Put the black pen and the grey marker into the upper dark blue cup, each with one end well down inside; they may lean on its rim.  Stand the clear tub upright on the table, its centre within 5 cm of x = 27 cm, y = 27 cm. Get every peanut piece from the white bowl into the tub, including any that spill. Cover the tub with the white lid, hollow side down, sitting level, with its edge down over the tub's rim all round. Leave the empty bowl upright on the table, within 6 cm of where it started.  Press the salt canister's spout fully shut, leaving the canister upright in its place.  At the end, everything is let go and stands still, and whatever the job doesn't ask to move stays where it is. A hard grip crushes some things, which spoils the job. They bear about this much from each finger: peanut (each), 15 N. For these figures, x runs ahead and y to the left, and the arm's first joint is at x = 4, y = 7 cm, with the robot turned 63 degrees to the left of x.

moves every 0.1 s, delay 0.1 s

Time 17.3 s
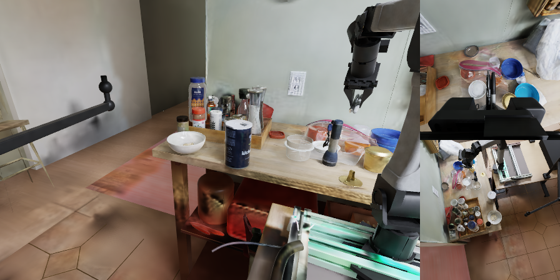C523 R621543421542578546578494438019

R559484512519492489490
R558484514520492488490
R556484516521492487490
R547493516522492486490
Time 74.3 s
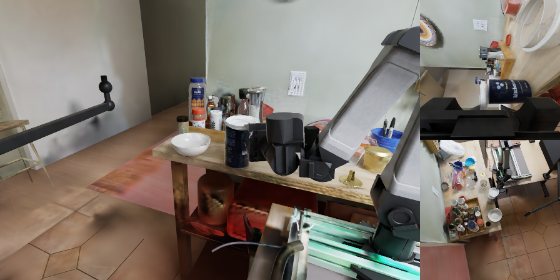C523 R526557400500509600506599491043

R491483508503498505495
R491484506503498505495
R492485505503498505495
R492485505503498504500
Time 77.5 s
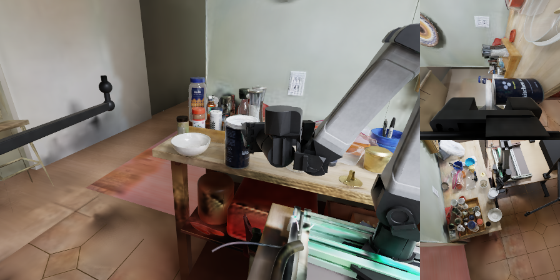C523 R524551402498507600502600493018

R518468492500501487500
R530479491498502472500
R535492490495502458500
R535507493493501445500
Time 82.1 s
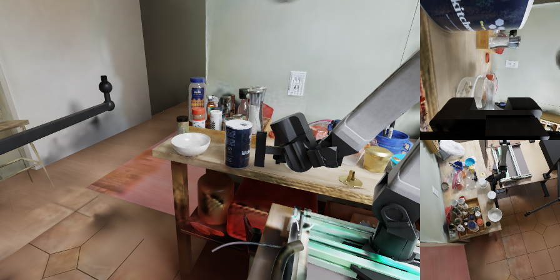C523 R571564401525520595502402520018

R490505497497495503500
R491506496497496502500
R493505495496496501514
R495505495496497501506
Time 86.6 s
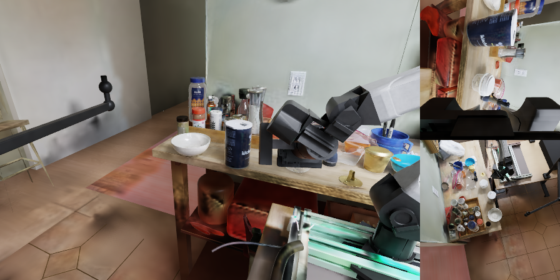C523 R565559386509541591503409540049

hold
hold
hold
hold
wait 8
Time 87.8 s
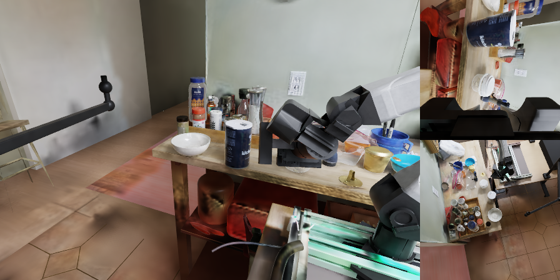C523 R565559386508540591504409540049

done
